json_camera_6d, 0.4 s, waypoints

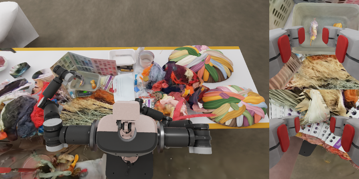R 25 269 1456, -1 46 89, 92 -35 19, 79. L -514 -103 1458, -2 7 100, 99 17 1, 46. Camera 1473, 1 -46 -89
{"right": {"position": [0.025, 0.269, 1.456], "rotation": [-0.403, -0.814, 0.417, 0.915, -0.353, 0.195], "gripper": 0.079}, "left": {"position": [-0.514, -0.103, 1.458], "rotation": [0.170, -0.982, 0.077, 0.985, 0.171, 0.008], "gripper": 0.046}}

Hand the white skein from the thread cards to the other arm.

{"right": {"position": [0.027, 0.272, 1.463], "rotation": [-0.398, -0.814, 0.423, 0.918, -0.349, 0.190], "gripper": 0.079}, "left": {"position": [-0.515, -0.103, 1.458], "rotation": [0.171, -0.982, 0.077, 0.985, 0.172, 0.007], "gripper": 0.046}}
